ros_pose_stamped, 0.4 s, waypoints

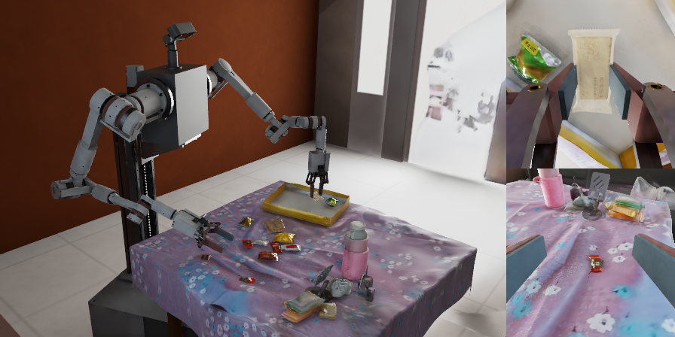R 399 -411 118, 94 -1 -35, 0 -100 3, 78. L 555 184 82, -3 -1 -100, -80 -60 3, 31. Camera 949 -1676 884, -32 88 -34, 94 34 0
right_pose: {position: {x: 0.3987, y: -0.4105, z: 0.1175}, orientation: {x: 0.823, y: 0.011, z: 0.568, w: 0.012}}
right_gripper: {position: 0.0779}
left_pose: {position: {x: 0.5548, y: 0.1838, z: 0.0816}, orientation: {x: 0.894, y: -0.447, z: -0.012, w: 0.012}}
left_gripper: {position: 0.0310}

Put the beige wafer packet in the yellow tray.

right_pose: {position: {x: 0.3987, y: -0.4125, z: 0.1159}, orientation: {x: 0.823, y: 0.010, z: 0.568, w: 0.013}}
left_pose: {position: {x: 0.5529, y: 0.2137, z: 0.0415}, orientation: {x: 0.891, y: -0.454, z: -0.003, w: -0.003}}
left_gripper: {position: 0.0280}
